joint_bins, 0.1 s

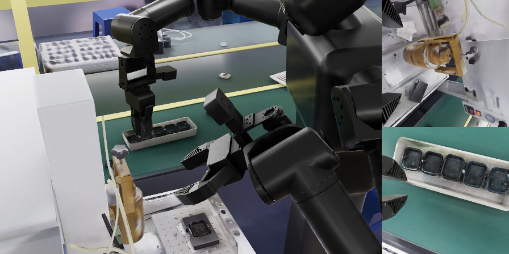R joints 78 -143 -73 -79 73 -77 9, 465 -243 65, 0 0 -100, -61 79 0, 22. L joints 3 48 22 -154 127 62 79, 363 219 231, 80 -15 -58, -17 -99 1, 94. Camera 353 897 765, -3 -86 -51, -100 3 0

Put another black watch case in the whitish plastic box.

123 110 141 137 151 136 95 70 128 128 128 128 128 128 128 255
